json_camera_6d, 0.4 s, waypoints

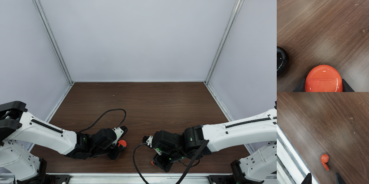R 83 298 575, -37 58 73, 59 -46 67, 35. L -91 273 670, 49 26 83, 71 44 -55, 50. Camera 655, -1 -77 -64
{"right": {"position": [0.083, 0.298, 0.575], "rotation": [-0.719, -0.674, 0.173, 0.589, -0.458, 0.665], "gripper": 0.035}, "left": {"position": [-0.091, 0.273, 0.670], "rotation": [0.508, -0.860, -0.036, 0.707, 0.441, -0.553], "gripper": 0.050}}

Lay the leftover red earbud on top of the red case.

{"right": {"position": [0.086, 0.305, 0.585], "rotation": [-0.707, -0.685, 0.177, 0.614, -0.470, 0.634], "gripper": 0.034}, "left": {"position": [-0.087, 0.272, 0.675], "rotation": [0.496, -0.867, -0.046, 0.718, 0.440, -0.539], "gripper": 0.038}}
